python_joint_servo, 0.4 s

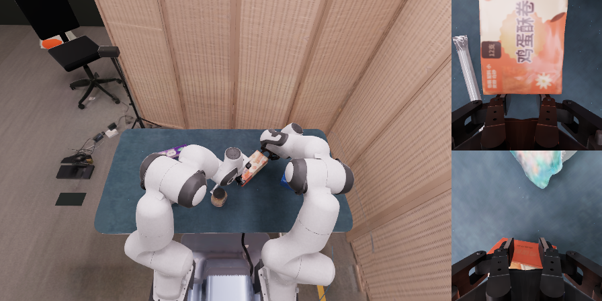R joints -14 30 15 -115 22 148 -25, 630 -202 72, 11 32 -94, -62 -71 -32, 33. L joints -16 17 -14 -137 8 162 -41, 453 -31 63, 11 -9 -99, -66 -75 0, 34. Camera -160 18 1243, 57 1 -82, 6 -100 2
right.servo_j([-0.237, 0.518, 0.254, -2.002, 0.392, 2.580, -0.435])
right.gripper.move(0.033)
left.servo_j([-0.286, 0.304, -0.244, -2.399, 0.140, 2.830, -0.710])
left.gripper.move(0.034)

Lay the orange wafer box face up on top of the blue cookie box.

right.servo_j([-0.299, 0.276, 0.224, -2.171, 0.461, 2.521, -0.315])
right.gripper.move(0.034)
left.servo_j([-0.221, 0.192, -0.355, -2.304, 0.014, 2.627, -0.419])
